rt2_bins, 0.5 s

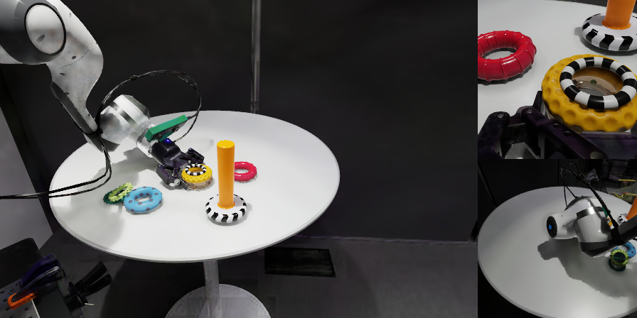R 601 120 11, 18 -90 -39, -98 -19 0, 88. Camera 186 -479 482, 61 63 -49, 72 -70 -1

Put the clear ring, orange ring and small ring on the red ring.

0 128 128 128 128 129 128 83
